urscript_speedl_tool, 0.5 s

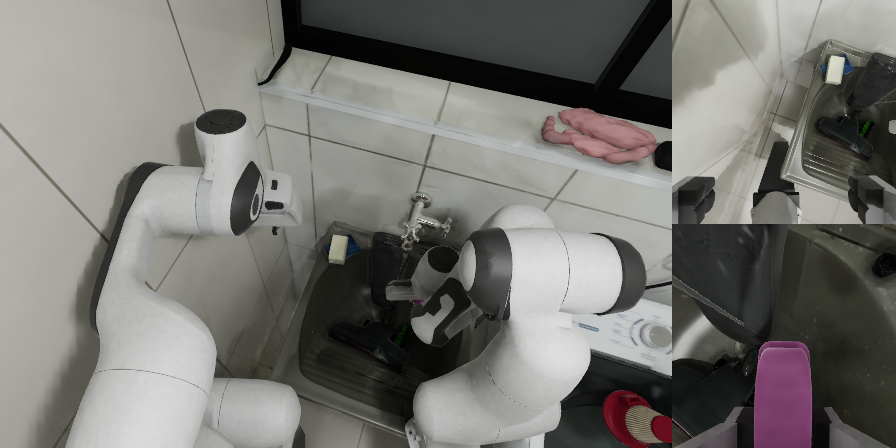R 249 1030 435, 1 100 10, 100 -2 3, 26. L -158 656 420, -1 100 0, 100 1 1, 78. Camera 1107, 1 83 55, 100 -1 0

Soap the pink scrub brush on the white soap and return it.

speedl(in_tool([0.044, 0.139, 0.007, 0.00, -0.03, -0.18]), a=5) # right
rq_move(255) # right
speedl(in_tool([0.000, 0.000, 0.000, 0.00, 0.00, 0.00]), a=5) # left
rq_move(0) # left
